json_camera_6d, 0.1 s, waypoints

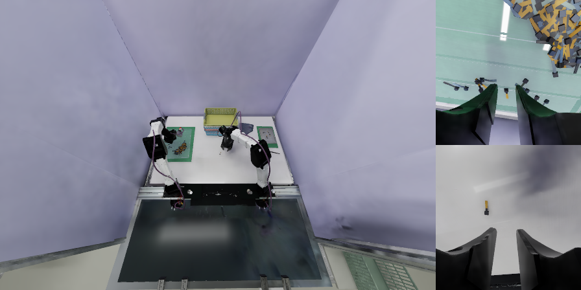R 65 34 1004, -1 35 94, 96 28 -9, 29. L -402 -32 1065, 30 42 86, 19 86 -48, 23. Camera 954, 1 -52 -85
{"right": {"position": [0.065, 0.034, 1.004], "rotation": [0.291, -0.896, 0.335, 0.957, 0.277, -0.091], "gripper": 0.029}, "left": {"position": [-0.402, -0.032, 1.065], "rotation": [0.936, -0.303, -0.179, 0.185, 0.857, -0.481], "gripper": 0.023}}

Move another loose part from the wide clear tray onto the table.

{"right": {"position": [0.048, 0.043, 1.018], "rotation": [0.323, -0.881, 0.347, 0.945, 0.276, -0.179], "gripper": 0.031}, "left": {"position": [-0.418, -0.030, 1.056], "rotation": [0.935, -0.277, -0.223, 0.127, 0.846, -0.518], "gripper": 0.023}}
